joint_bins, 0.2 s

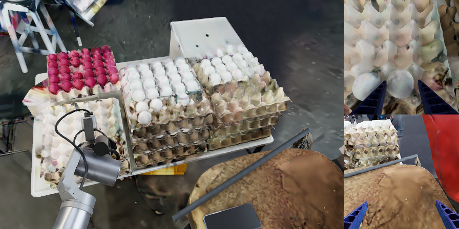R joints 42 -55 -7 -133 -23 2 -65, 334 -318 272, 92 26 -29, 26 -97 -3, 103. L joints -30 46 -8 -68 25 49 58, 552 488 151, 65 27 -71, 38 -92 0, 51. Camera 126 224 953, 60 2 -80, 12 -99 6

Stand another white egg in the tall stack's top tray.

128 128 128 128 128 128 128 255 129 129 128 130 130 124 131 109
